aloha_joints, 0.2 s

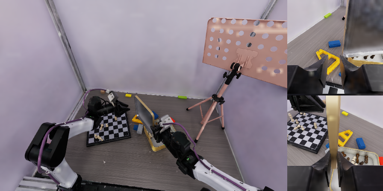R joints 43 64 32 28 5 -1, 291 -52 217, 78 62 -9, 62 -78 3, 13. L joints -9 96 51 41 49 1, 422 112 202, 53 -85 -4, -85 -53 5, 26. Camera -89 -22 828, 71 5 -71, 9 -100 3
[-0.149, 1.679, 0.894, 0.713, 0.862, 0.015, 0.30, 0.753, 1.123, 0.556, 0.481, 0.088, -0.025, 0.15]

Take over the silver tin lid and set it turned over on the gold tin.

[-0.145, 1.664, 0.889, 0.728, 0.861, 0.007, 0.30, 0.738, 1.037, 0.580, 0.285, 0.089, -0.278, 0.00]
